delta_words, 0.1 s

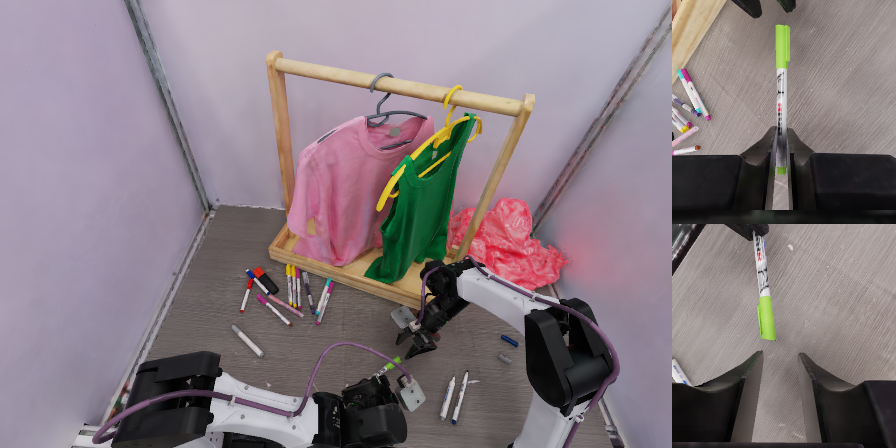R 171 784 331, -67 64 -36, -47 0 88, 32. L 80 786 250, 43 57 70, 48 51 -71, 9. Camera 864, 1 73 69, 100 -1 0

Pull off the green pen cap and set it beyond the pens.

R right 1 near 2 tipnear 1 close 1 L right 1 up 2 away 1 tipaway 0 close 9
